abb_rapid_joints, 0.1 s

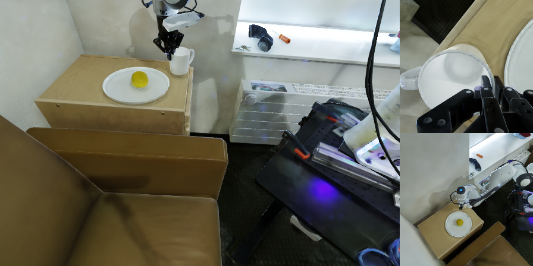R joints 0 60 21 -64 -26 120 28, 749 152 60, 1 -6 -100, 9 99 -6, 6. Camera 110 639 449, 45 -51 -73, -70 -72 7
MoveAbsJ [-0.5,59.9,21.0,-64.3,-26.2,119.8,27.6], vmax, fine, tool0;
g_MoveTo 6.0;

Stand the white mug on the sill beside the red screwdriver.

MoveAbsJ [-1.1,54.8,22.4,-64.6,-24.4,114.3,26.7], vmax, fine, tool0;
g_MoveTo 0.0;
